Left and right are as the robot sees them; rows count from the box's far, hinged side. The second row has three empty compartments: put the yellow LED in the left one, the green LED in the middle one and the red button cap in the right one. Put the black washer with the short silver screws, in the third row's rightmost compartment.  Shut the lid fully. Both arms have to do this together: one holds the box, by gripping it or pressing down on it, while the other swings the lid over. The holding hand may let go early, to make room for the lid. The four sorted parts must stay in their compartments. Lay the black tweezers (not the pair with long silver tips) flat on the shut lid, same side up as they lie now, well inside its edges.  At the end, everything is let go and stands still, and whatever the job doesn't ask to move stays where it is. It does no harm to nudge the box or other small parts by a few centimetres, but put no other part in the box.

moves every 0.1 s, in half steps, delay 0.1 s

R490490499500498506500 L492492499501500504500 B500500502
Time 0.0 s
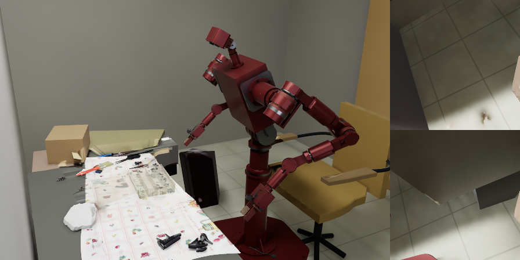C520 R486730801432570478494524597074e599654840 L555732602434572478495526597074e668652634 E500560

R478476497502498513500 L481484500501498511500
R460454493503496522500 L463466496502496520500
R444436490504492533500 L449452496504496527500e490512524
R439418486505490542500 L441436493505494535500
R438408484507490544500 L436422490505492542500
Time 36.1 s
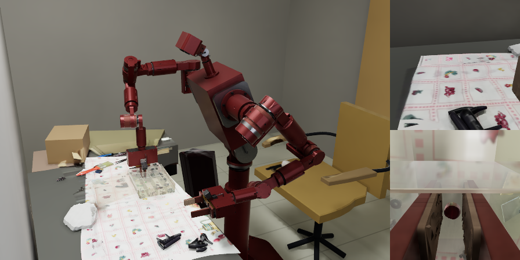C520 R439720668500600500407500463011e420608725 L497684540405507468468501595074e623660603 E500560

hold
hold
hold
R500486500
R498474499
R498456499
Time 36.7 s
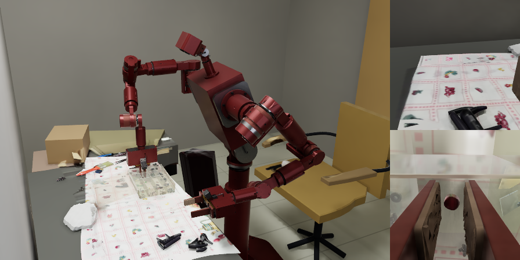C520 R439717668500600500407500463012e420605726 L497684540405507468468501595074e623660603 E500560

R500438500
R503446509
R510460520
R522478541
R531494559
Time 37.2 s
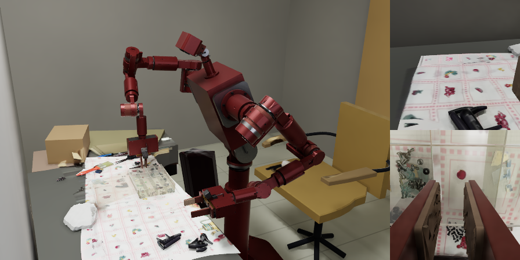C520 R442705673500600500407500463012e420597730 L497684540405507468468501595074e623660603 E500560

R536500564
R539500567
R528512549
R519524532
R513542511
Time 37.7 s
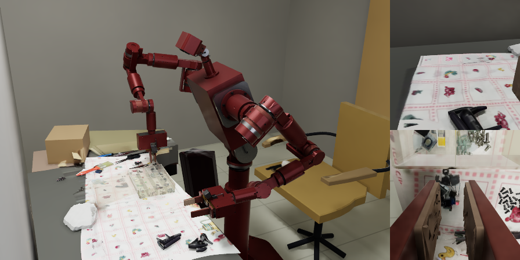C520 R451708687500600500407500463012e419594735 L496684540405507468468501595074e623660603 E500560

R506556496
R506544489
R509528486
R509514480
R509506478
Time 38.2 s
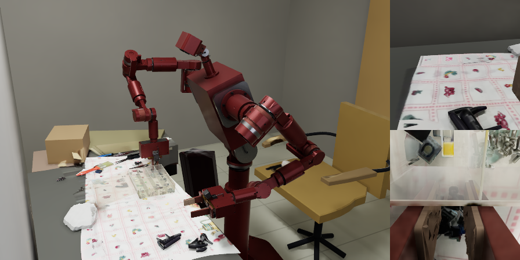C520 R452717685500600501407500463012e419601731 L496684540405507468468501595074e623660603 E500560

R509502478
R509500480
R505500491492500498500
R499500504489500496500
R496500507489500496500
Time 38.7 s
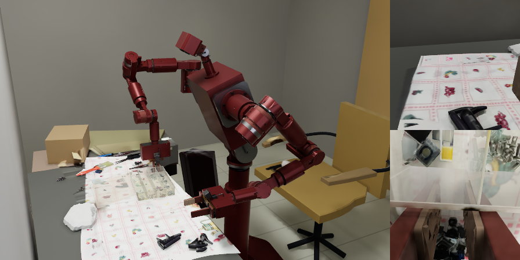C520 R454718681501600497407500463012e419602729 L497684540405507468468501595074e623660603 E500560

R498498508487500496500
R498498506492500498500
hold
hold
hold
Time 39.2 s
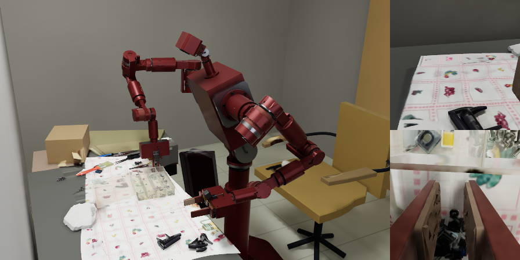C520 R454717683504599490407500463012e418602736 L496684540405507468468501595074e623660603 E500560

R497508501
R497514503
R499516504
R499516502
R500510500
R500504500
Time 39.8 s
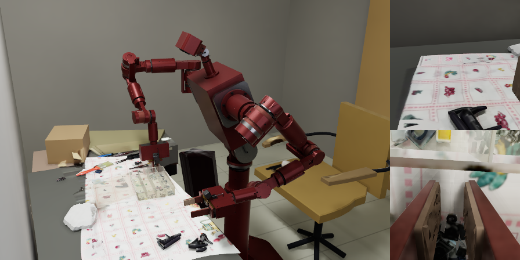C520 R453721683504599490407500463012e417604736 L496684540405507468468501595074e623660603 E500560

hold
hold
hold
hold
R500502500
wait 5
R498502508
R495500515
R497500510
R497502503
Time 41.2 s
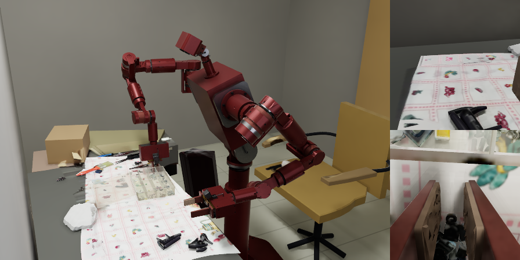C520 R453721683504599489407499463012e417604737 L497684540405507468468501595074e623660603 E500560

hold
hold
R501500504
R498500506
R499500504
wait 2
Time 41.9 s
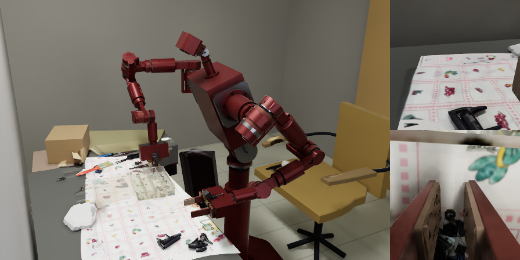C520 R452721684504599489407499463012e417604738 L497684540405507468468501595074e623660603 E500560

hold
R499502502500500500488
R499502502500500500488
hold
hold
hold
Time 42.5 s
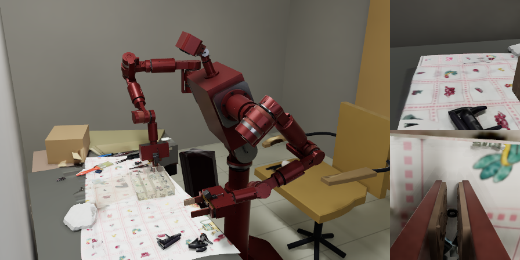C520 R453721684504599489407500462005e417603738 L497684540405507468468501595074e623660603 E500560

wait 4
R499492502500500500507
R499482502
R498462499
R498448499
R499444496
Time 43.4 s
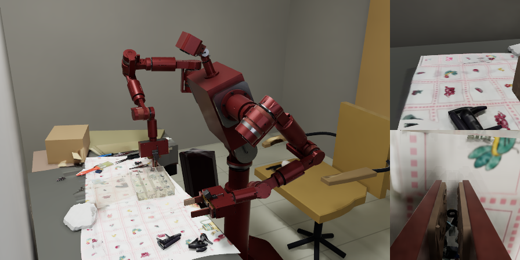C520 R452714685504599490407500463005e418599738 L497684540405507468468501595074e623660603 E500560

R498444493502500501500
R496466473506502502500
R496486454508506502500
R499498439510506503500
R497504432511506504500
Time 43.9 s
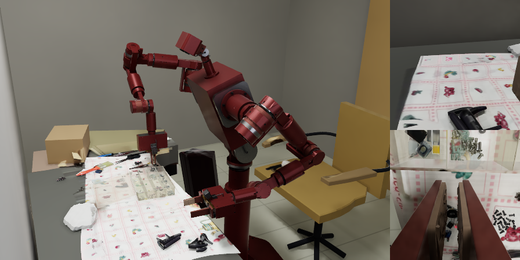C520 R451706676501600495406500466005e420594733 L496684540405507469469501595074e623660602 E500560

R500504449508504502500
R502504467506502502500
R501502484
hold
hold
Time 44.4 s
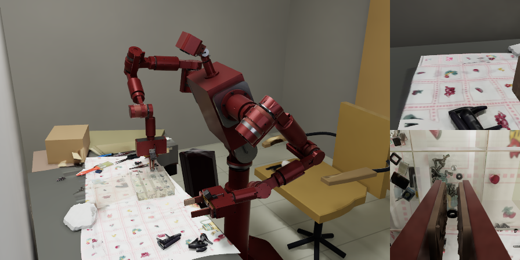C520 R450707668499600500405499468005e423596721 L497684540405507468468501595074e623660603 E500560

hold
R500512500
R501526498
R501542498
R500554500
R502544501
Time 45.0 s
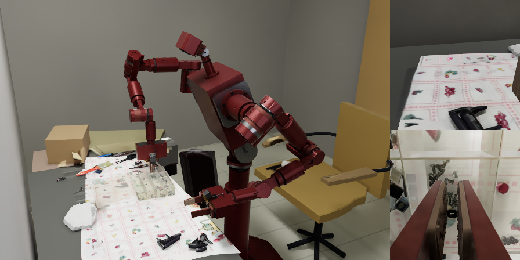C520 R451715667500600500405500468005e423601720 L497684540405507468468501595074e623660603 E500560

R502528501e495536503
R500514500500500500514e496524507
R502504501501500498508
hold
hold
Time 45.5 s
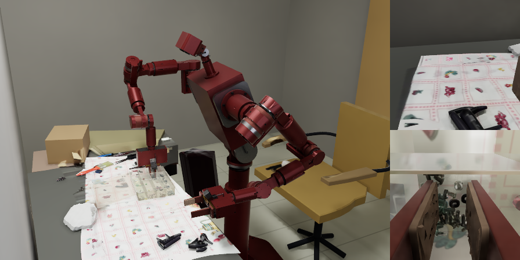C520 R451719668500600500405500467014e422607720 L497684540405507468468501595074e623661603 E500560

hold
hold
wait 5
R500486500 L486502504503502503460
R500474500 L475502506506504506460
R498454499 L451500515511508512482
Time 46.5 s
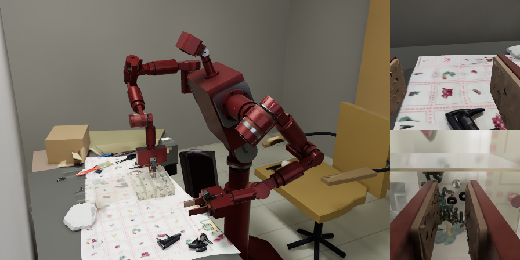C520 R451716667500600500405500468014e422604720 L494684541405505470470498595037e620665599 E500560

R500438500 L427500522515514518492
R516452508499500502514 L405502534522520518500
R535470516499500502514 L387506543528524518500
R550486521e503492497 L382508552530526512500
R561498525e504502489 L381508555532528506500
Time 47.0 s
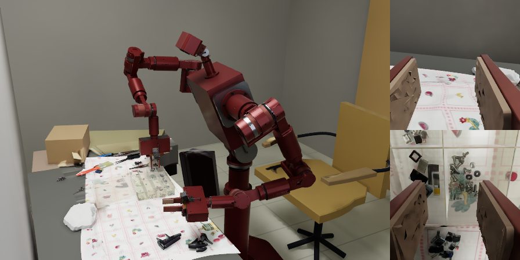C520 R457705670499600500405500469028e423598721 L468687551401496488490471595030e607681583 E500560

R549520518 L384512563534530499500
R528538509 L389514569534532492500
R515538507 L393516576536534487500
R504534501 L397518582538536481500
R500518500500500500472e494530506 L411522591537538470500
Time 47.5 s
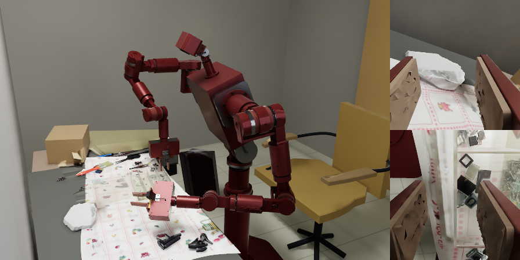C520 R465713673500600500405500468028e424602717 L438692572402504520513438577030e579690554 E500560

R502504501500500500472e492524510 L419524598538540462500
L439528602535542451500
L457530599532542443500
L477530575521534444500
L492526554512528445500
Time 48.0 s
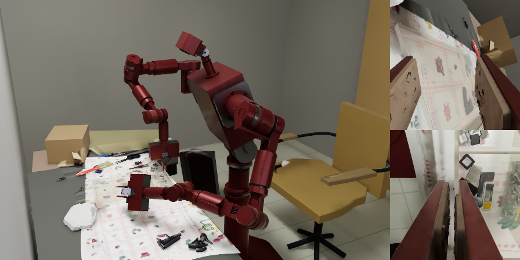C520 R465714673499600500405499467002e423606718 L425701600427534560499412548030e540675521 E500560

Re494516511 L504522531506520451500
Re494518513 L508516515499514460500
L513520506492512460500
L518524497490512459500
L514514496492508468500
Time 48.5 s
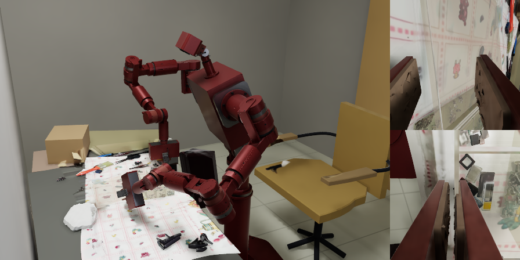C520 R465714673499600500405499468002e422607719 L428708604458560568470420552030e514650511 E500560

L511510497493504477500
Re495514509 L505506497497504491500e491500508
Re495512509 Le501508503
hold
hold
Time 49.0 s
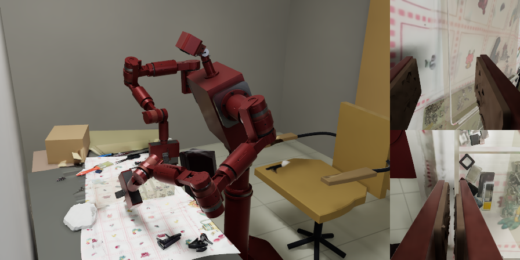C520 R465714673499600500405499468002e422609720 L429709604466566567464425555030e508646513 E500560

hold
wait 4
L497508509
L493516521
L490516530
L486514535500498500500
